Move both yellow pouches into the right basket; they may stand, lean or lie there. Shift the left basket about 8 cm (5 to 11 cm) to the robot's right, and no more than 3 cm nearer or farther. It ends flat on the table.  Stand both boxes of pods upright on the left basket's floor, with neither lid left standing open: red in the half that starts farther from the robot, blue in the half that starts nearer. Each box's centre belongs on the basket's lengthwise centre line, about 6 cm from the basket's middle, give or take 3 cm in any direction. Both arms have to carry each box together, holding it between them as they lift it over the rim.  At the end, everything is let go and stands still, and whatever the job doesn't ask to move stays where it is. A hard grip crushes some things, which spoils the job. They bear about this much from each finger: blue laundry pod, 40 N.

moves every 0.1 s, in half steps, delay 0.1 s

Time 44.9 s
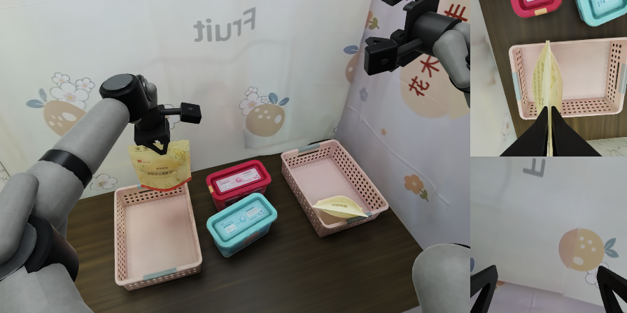C548 R562561389448513585474403499089e619627301 L460635373511599502519500402003e449577281

hold
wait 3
L517504507502502501498e505502505
L562516525508508502498e517510521
L627530545515516506498e536520543
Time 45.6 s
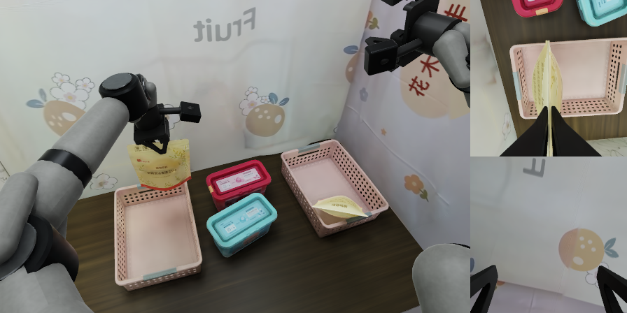C548 R562561389448513585474403499089e619627301 L461635374511599503520501402003e450577282

L703542555519526505498e558532561
L758544551526534503498e576540570
L783534534533536501498e589544570
L794516509538536498498e595542561
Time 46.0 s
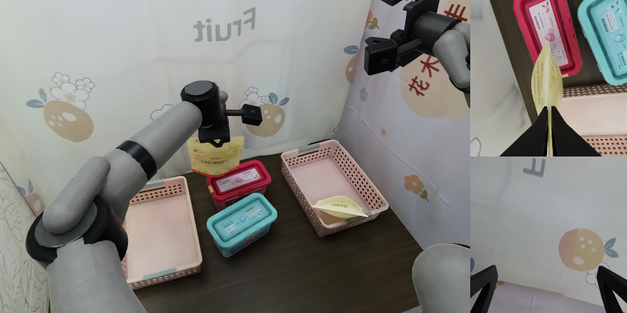C548 R562561389448513585474403499089e619627301 L499641384510598518505518402003e461582292

L792494484539536494498e602538553
L772474462538532490498e599532539
L732464449534526489498e588526528
L675464450528520489498e568520516
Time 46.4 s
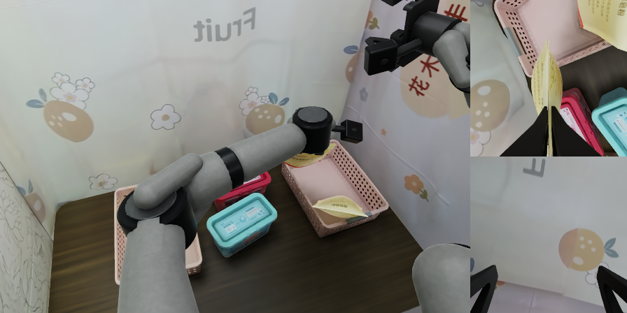C548 R562561389448513585474403499089e619627301 L553638381520590540487543410003e479589301

L605476466517514492498e541514509
L539490488507506496498e514508504
L504502501
L497502503
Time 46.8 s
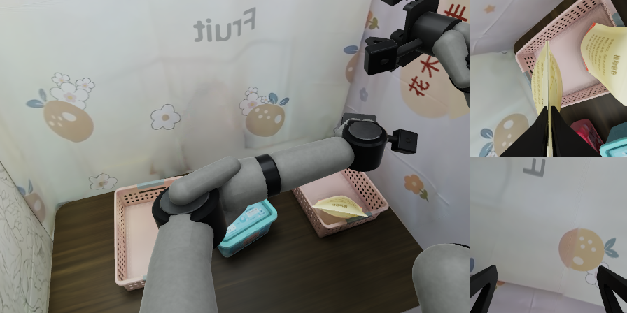C548 R562561389448513585474403499089e619627301 L572634375527585546482551416003e488590303

hold
hold
hold
hold
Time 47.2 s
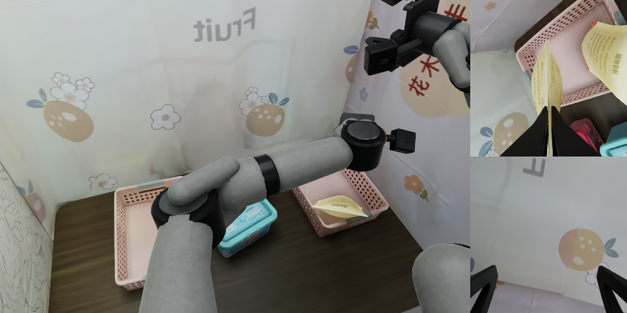C548 R562561389448513585474403499089e619627301 L571634375527584546482552416003e487591303

hold
hold
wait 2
L501522504
L502544509
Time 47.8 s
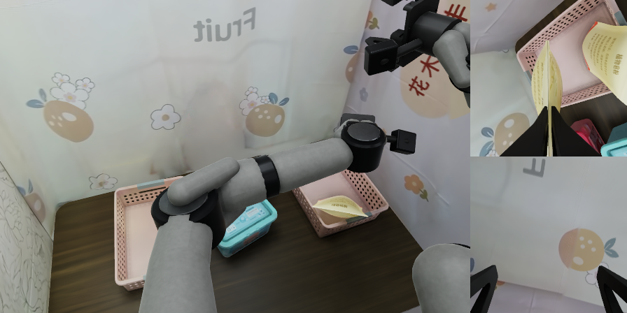C548 R562561389448513585474403499089e619627301 L571634375527584547482553417003e487592303

L501566513499496498498
L505574512
L508556508
L508554508
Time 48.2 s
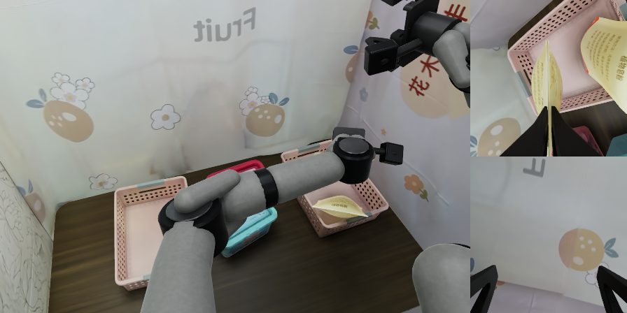C548 R562561389448513585474403499089e619627301 L570649378527584547485552416003e489599304

L509560511501500498498
L509556506
L505562505
L508564508
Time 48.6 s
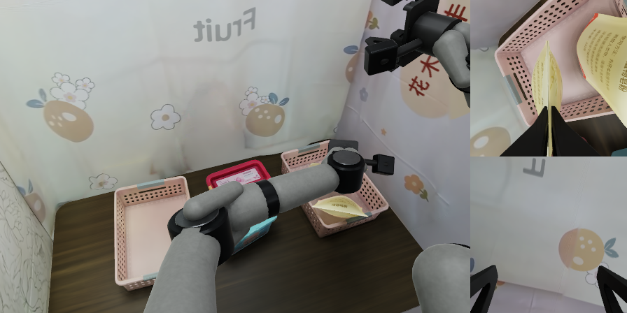C548 R562561389448513585474403499089e619627301 L571658380527584547485552416003e490605304

L509554506
L509558505
L511564507
L509546506
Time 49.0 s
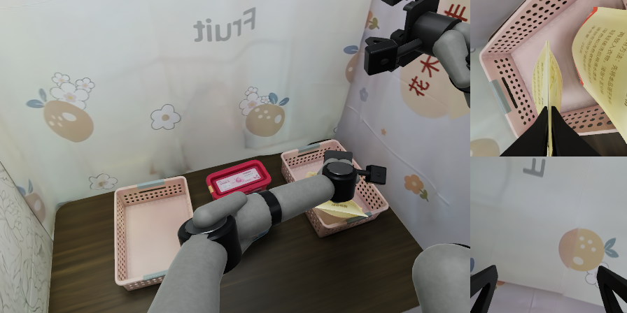C548 R562561389448513585474403499089e619627301 L572671382527583548486553416003e494611303

L508538500
L510532501
L510518501501502498528
L506508500501500498528
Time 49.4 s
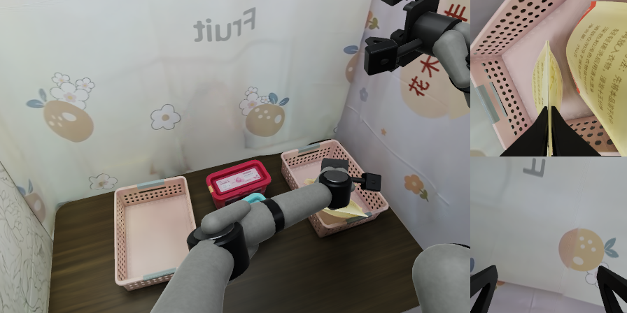C548 R562561389448513585474403499089e619627301 L572678383527584548486553416006e496614303

L504502499498500499521
L503502497
L499504498
L499506498
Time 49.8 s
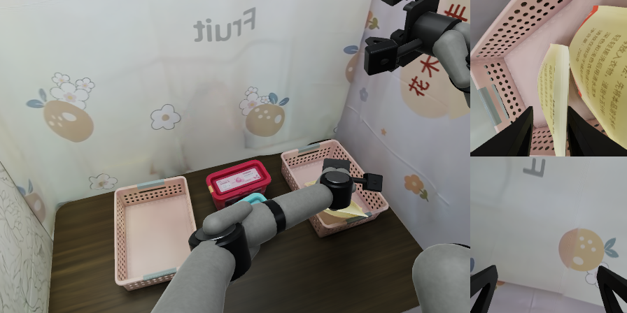C548 R562561389448513585474403499089e619627301 L573677383528583549486554417029e496615303

L499506498
L493484488
L490464477
L479440471500502500514
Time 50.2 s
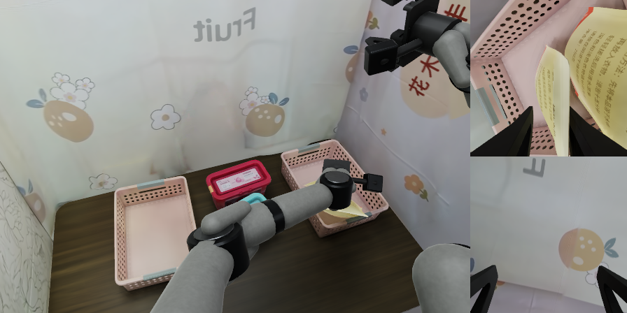C548 R562561389448513585474403499089e619627301 L573674380529583548486553416029e493613303

L467432470500500500514
L457428476501498502527
L458426480501498502520
L461426483499500502530
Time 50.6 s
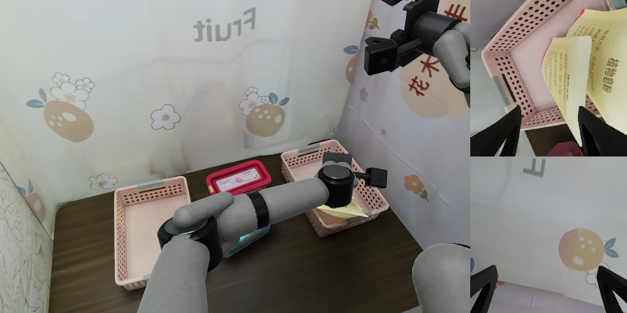C548 R562561389448513585474403499089e619627301 L567660375529583548485553417060e484607303

L463430484500500500520
L468446487500498500520
L474462489499498502511
L486482492499500502506
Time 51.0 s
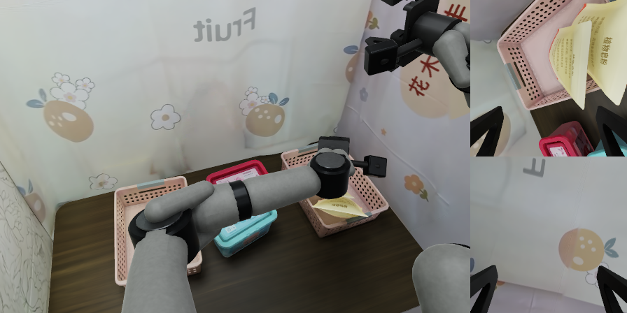C548 R562561389448513585474403499089e619627301 L561649372528583548485553417088e477600302

L495492496
L499500496
L499500496
L501500496
L499500496
hold
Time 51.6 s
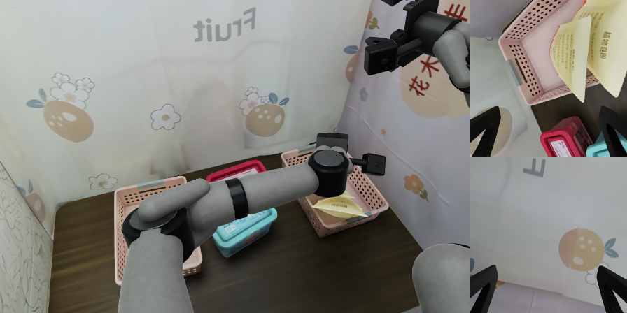C548 R562561389448513585474403499089e619627301 L561648372528583548485553417089e476599301

hold
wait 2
L497502503e500500500
L490502514504502501500e496500499
L479504530508504502500e488498497
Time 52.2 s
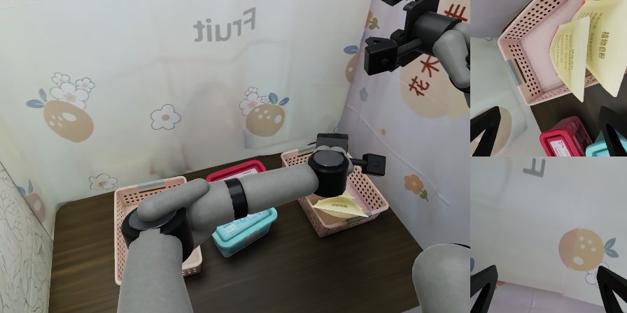C548 R562561389448513585474403499089e619627301 L561648372529583548484553417089e475599301

L465508546514506504500e483498493
L448510561519506505500e477496492
L437512566521508508500e472496488
L426514567522512510500e470496488
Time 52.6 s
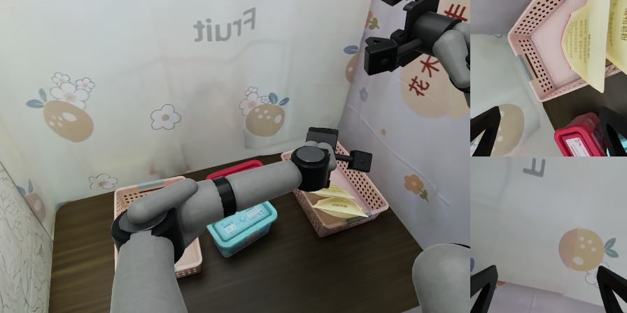C548 R562561389448513585474403499089e619627301 L555649380530579553479560423089e472598300

L416516564524514511500e467494485
L405522559522514512500e464494482
L399524551519516513500e464494482
L391524543517518513500e462492479
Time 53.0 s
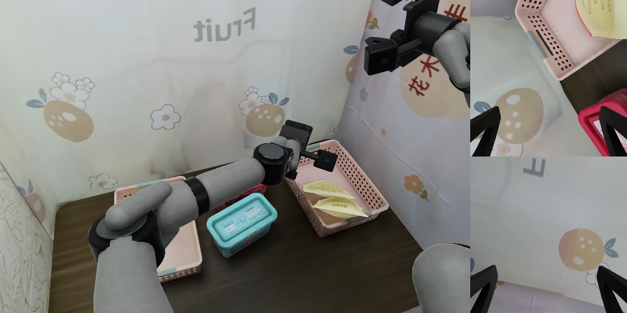C548 R562561389448513585474403499089e619627301 L540652391532573561467568435089e466597297

L386528529513520514500e463490477
L382532516510520515500e465490476
L381532505506520514500e465490476
L384532491503520511500e469490477
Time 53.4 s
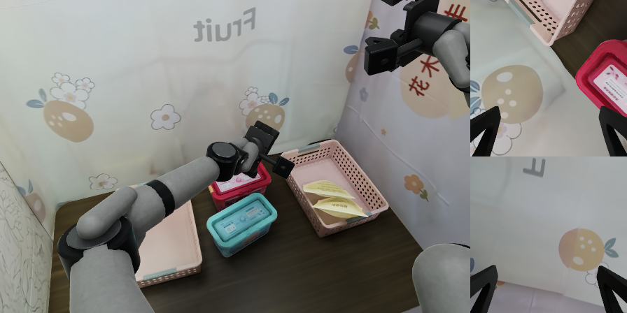C548 R562561389448513585474403499089e619627301 L519658395535571561451569447089e458595293

L386530484501516511500e471490478
L393530475497516510500e473490478
L404526472495514509500e477492479
L415522471496512507500e480492482
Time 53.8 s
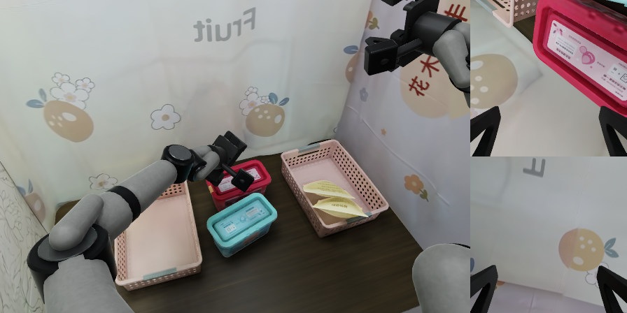C548 R562561389448513585474403499089e619627301 L496664391538574555440565454089e452593288

L431518471495510505500e485494486
L448514478495506503500e489496489
L468506487e493496494
L485504494e497498497
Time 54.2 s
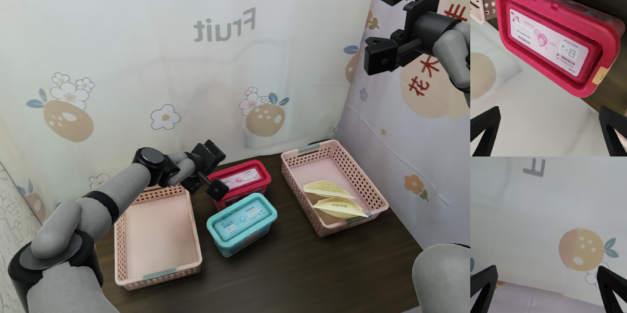C548 R562561389448513585474403499089e619627301 L487667386539577551436562454089e450592286

L494502498
hold
hold
hold
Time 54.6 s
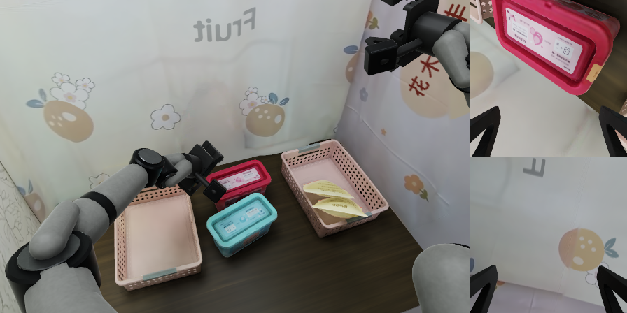C548 R562561389448513585474403499089e619627301 L486667386539577551436562455089e450592285

hold
R500502506e499500502
R502504521502498501500e494500507
R502512544504498501500e491498512
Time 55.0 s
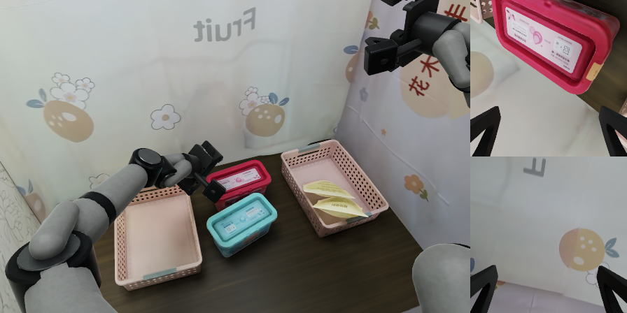C548 R562562391448513585474403499089e618627302 L485667386539577551436562455089e450592285

R497522564506498500500e485498519
R486538575507494496500e479496523
R473556584508490494500e476494527
R458580586505488489500e471492529
